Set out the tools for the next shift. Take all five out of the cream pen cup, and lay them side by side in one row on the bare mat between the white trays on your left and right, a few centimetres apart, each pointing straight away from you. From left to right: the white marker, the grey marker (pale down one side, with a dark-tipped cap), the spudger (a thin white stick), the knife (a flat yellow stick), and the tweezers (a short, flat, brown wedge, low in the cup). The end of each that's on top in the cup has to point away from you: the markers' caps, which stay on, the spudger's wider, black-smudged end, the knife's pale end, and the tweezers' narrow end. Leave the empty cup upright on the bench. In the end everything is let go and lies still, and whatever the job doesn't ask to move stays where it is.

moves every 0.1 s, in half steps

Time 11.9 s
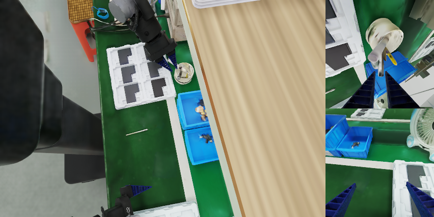C573 R491643219579556526531500405104e380568185 L508652341553576464585453525022e416580402

L500504510
hold
hold
hold
L511514498
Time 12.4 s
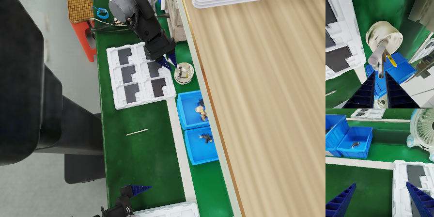C573 R491643219579556526531500405104e380568185 L508653342553577464585452524022e416580402

L519526493
L524534490
L526536488
L522530491
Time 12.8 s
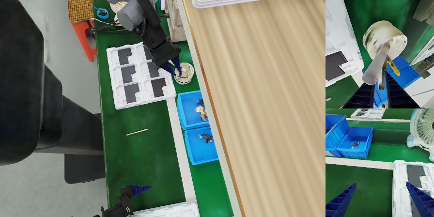C573 R491643219579556526531500405104e380568185 L513659340553577464585452524022e420585398

L515520496
L508510499500500500478
L504504501500500500478
L500502502500500500486
